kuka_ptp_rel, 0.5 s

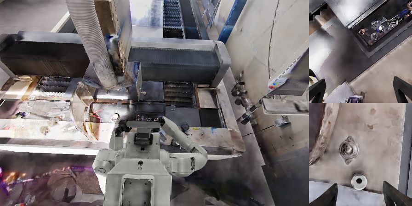R joints -18 -38 45 112 24 -41 76, 416 -48 157, -4 40 -92, 99 10 0, 60. L joints -23 4 5 -127 -40 36 49, 447 210 200, 72 -25 -65, -54 -79 -30, 89. Camera -158 -48 1492, 56 -1 -83, 3 -100 3

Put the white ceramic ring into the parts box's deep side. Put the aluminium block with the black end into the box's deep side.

R: GRIP(60.3)
L: PTP_REL {A1 4.70, A2 0.14, A3 1.41, A4 -0.03, A5 -23.31, A6 4.63, A7 25.23}
